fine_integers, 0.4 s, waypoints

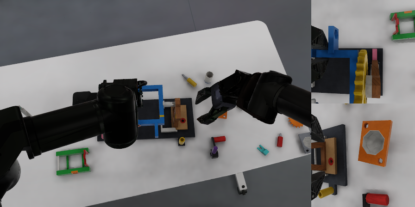R 492 -233 73, 5 48 -88, -99 15 3, 56. L 467 -1 153, 0 0 -100, 99 -14 0, 14. Camera 149 -28 1099, 36 -7 -93, -18 -98 0
49211,-23302,7342,-17796,20773,4877,5575,46661,-94,15302,23669,20584,-27,1406

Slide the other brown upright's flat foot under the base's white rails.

49490,-22549,5523,-18429,21148,4017,5566,46675,-75,15309,23666,20596,-36,0
